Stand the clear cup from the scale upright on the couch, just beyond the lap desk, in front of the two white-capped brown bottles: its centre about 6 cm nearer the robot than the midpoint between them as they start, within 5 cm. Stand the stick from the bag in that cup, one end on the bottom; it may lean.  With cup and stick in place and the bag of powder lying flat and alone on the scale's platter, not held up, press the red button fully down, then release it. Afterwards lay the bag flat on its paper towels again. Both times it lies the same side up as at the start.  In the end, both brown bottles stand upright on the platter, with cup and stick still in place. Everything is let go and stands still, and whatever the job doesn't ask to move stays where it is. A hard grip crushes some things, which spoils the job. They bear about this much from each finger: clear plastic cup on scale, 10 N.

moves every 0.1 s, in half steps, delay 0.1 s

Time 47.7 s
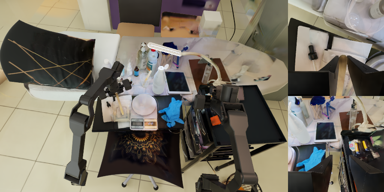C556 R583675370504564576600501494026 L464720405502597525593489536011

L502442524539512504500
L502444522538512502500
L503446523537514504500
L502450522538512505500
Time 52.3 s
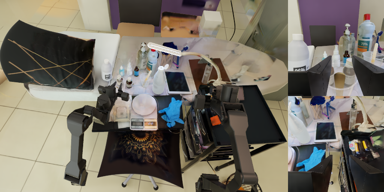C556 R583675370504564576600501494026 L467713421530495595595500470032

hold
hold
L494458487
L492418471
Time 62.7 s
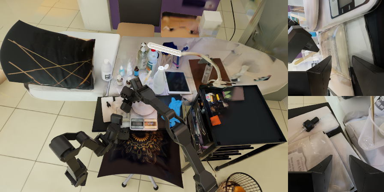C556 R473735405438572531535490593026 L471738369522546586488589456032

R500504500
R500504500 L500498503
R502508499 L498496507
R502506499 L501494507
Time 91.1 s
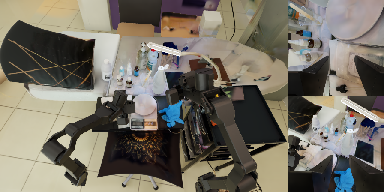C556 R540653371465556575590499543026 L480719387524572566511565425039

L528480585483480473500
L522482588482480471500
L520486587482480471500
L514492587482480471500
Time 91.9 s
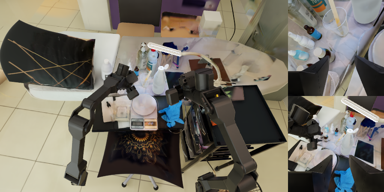C556 R540653371465556575590499543026 L487716420534575557553535423039

L492508560484482474500
L490510554484484477500
L490510547486484480500
L489512540488486482500
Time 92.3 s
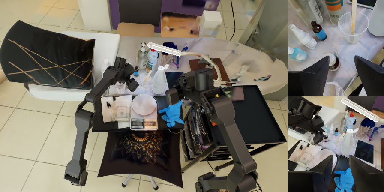C556 R540653371465556575590499543026 L485718433540575553569514429039

L488512533489488483500
L492508525491492486500
L494508518494494492500
L496504511496496495500
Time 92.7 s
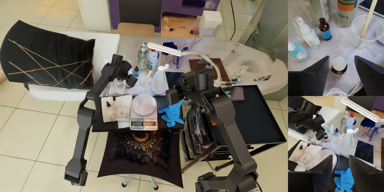C556 R540653371465556575590499543026 L482721440543574551575502434039

L498502504
hold
hold
hold
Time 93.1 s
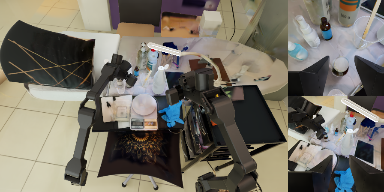C556 R540653371465556575590499543026 L482721440543575551576500435039

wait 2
L500502500
L498506501
L498510501
L500508500498500501500
L499512498
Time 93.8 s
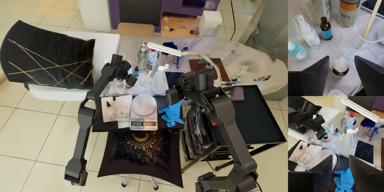C556 R540653371465556575590499543026 L482722441543574551576500435039

L500510500497500503500
L497512500
L498510501
L498512501
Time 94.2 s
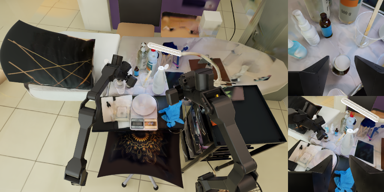C556 R540653371465556575590499543026 L482724440542576550576500435039

L498508501498500501500
L497510500
L497510500
L499512498498500501500
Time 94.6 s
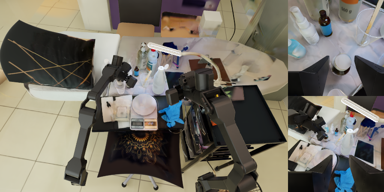C556 R540653371465556575590499543026 L482726440542576549576500435039

L498510501
L498508501498500501500
L498506501
hold
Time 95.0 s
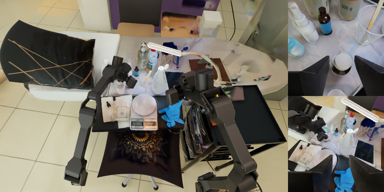C556 R540653371465556575590499543026 L482727440542577549576499435039

hold
hold
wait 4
L499502498500500500479
L499502498498500501479
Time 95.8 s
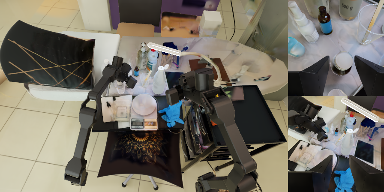C556 R540653371465556575590499543026 L482728441541577548576500435039

L500500500500500500492
L500498500500500500494
L500498500500500500493
L500498500500500500493
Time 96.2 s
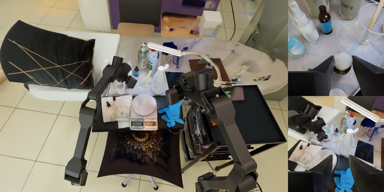C556 R540653371465556575590499543026 L481728440541577548576500435025

L500468500505500496504
L502436499509500492500
L511428478509496495500
L522436461504490499500
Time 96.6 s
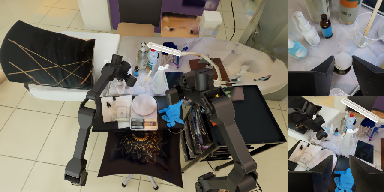C556 R540653371465556575590499543026 L482721440543575551576500435025

L532448451501488502500
L530448452500490503500
L514466473501494502500
L502488490
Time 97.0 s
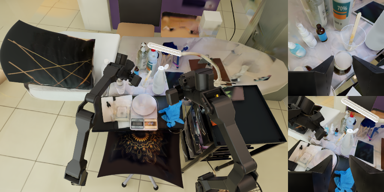C556 R540653371465556575590499543026 L487711432539574555580502440025

hold
hold
hold
hold
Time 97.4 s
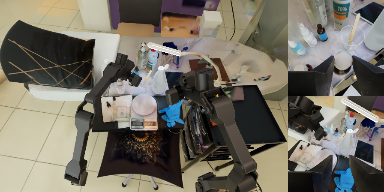C556 R540653371465556575590499543026 L487709431538574555581503441025

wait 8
L509500492
L530500473
L556500442497500500500
L574502414
L579504394
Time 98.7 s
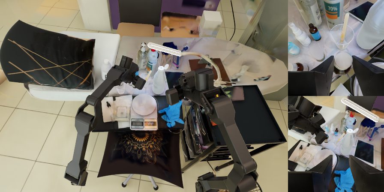C556 R540653371465556575590499543026 L492709426537575555581503441025

L574508382
L563508381
L548512391
L531510415499500498500
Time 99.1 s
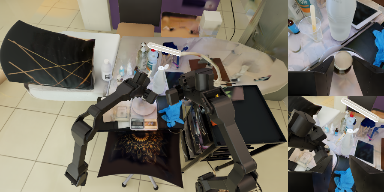C556 R540653371465556575590499543026 L509709400537575555580503441025

L517506448
L504502479
L497502497
hold
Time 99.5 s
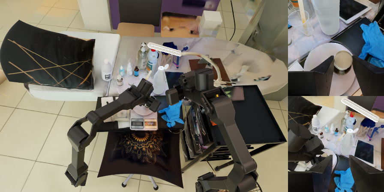C556 R540653371465556575590499543026 L512710391538575555581503441025

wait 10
L500502500
L500508500
L502510499
L502510499
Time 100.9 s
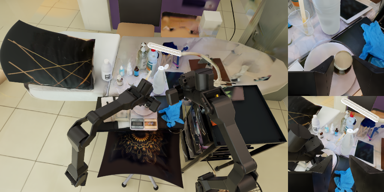C556 R540653371465556575590499543026 L512710391538575555581503441025

L500510500
L500512500
L502512499
L502510499
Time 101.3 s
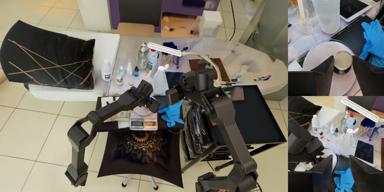C556 R540653371465556575590499543026 L512712391538575555581503441025

L502508499
L500506500
L500508500
L500510500
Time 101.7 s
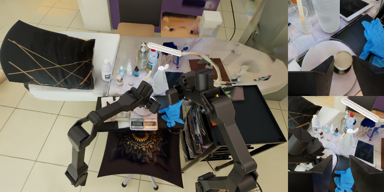C556 R540653371465556575590499543026 L512714391538575555581503441025

L502508499
L500500500
hold
hold
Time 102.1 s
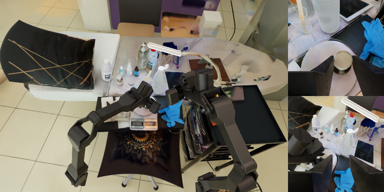C556 R540653371465556575590499543026 L512714391538574555581503441025

hold
hold
L501500502502500499514
L500500500502500499514
L500500500500500500510
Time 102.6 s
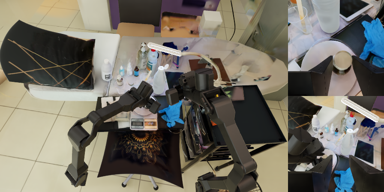C556 R540653371465556575590499543026 L512714391538574555581503441035

hold
hold
hold
hold
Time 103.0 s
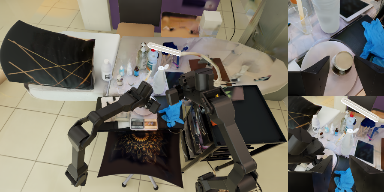C556 R540653371465556575590499543026 L512714391538574555581503441038

L499474498
L499448498
L491448508499486498500
L483460517499472498500
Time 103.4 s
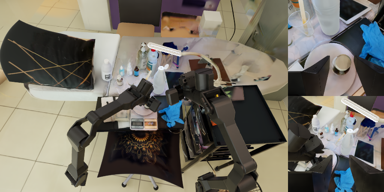C556 R540653371465556575590499543026 L512708391537574556581503442038

L489482512499480498500
L497494505500494500500
hold
hold
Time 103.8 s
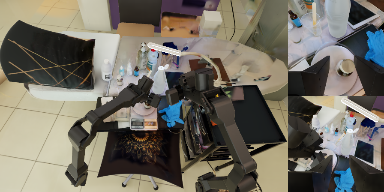C556 R540653371465556575590499543026 L510704393531574559587502451038

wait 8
L494502512500496500500
L478506552499484498500
L450514600499470498500
L419524638497456497500
